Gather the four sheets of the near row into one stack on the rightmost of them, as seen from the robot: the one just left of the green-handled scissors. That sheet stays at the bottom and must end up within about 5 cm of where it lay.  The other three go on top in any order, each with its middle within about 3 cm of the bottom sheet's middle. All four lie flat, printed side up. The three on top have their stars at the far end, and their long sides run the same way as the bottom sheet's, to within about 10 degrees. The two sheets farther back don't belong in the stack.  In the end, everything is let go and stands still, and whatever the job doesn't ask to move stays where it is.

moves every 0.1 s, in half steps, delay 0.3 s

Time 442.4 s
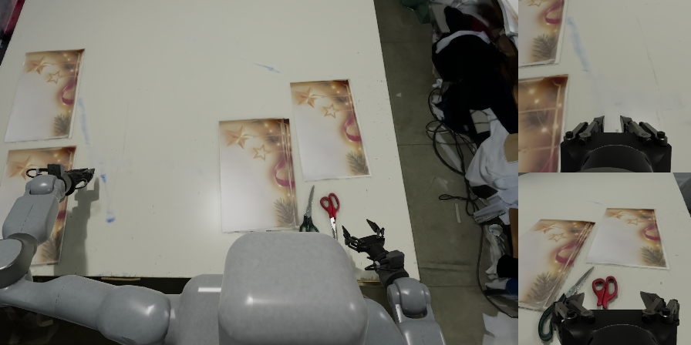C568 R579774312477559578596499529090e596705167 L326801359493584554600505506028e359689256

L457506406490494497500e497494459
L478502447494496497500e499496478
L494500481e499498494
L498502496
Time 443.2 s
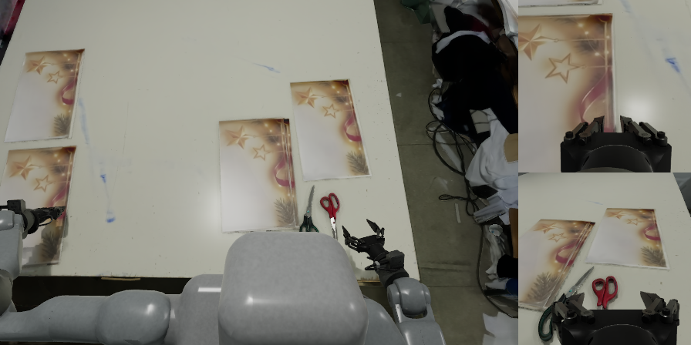C568 R579774312477559578596499529090e596705167 L311802330494589545599501511028e357687241

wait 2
L502504500
L504508500
L502510500
L502512498
L500512498
L500510496
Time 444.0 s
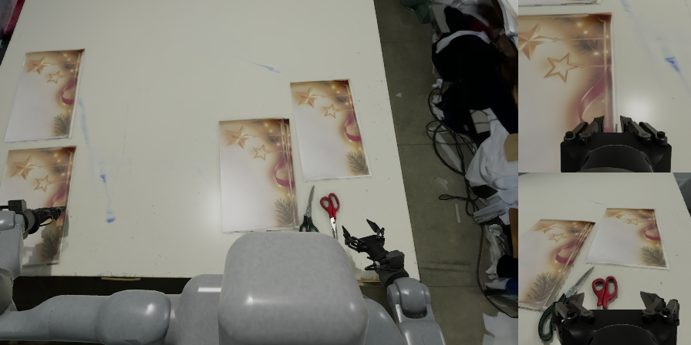C568 R579774312477559578596499529090e596705167 L311804331494589545599501511028e357687242

L500510498
L502512498
L502510498
L500510496
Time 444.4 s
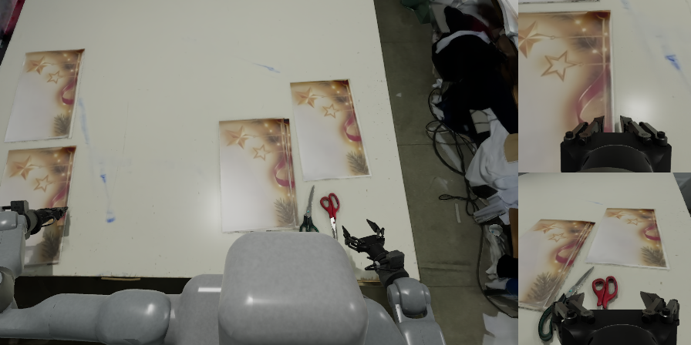C568 R579774312477559578596499529090e596705167 L312805331494589545599501511028e357687243

L498512498
L498512498
L498512498
L498512498
